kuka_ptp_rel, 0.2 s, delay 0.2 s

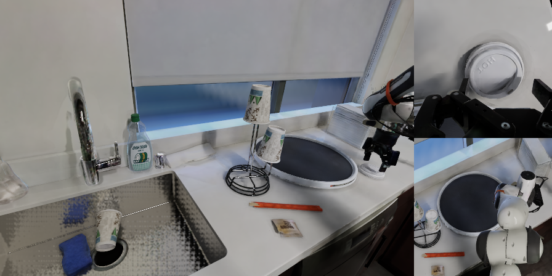R joints -17 35 -21 -100 16 133 -112, 532 -392 38, -2 0 -100, -92 40 2, 85. Camera 131 559 469, 83 -36 -42, -37 -93 5

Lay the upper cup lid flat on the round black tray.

PTP_REL {A1 -0.32, A2 -0.02, A3 0.32, A4 0.04, A5 -0.21, A6 0.06, A7 0.06}
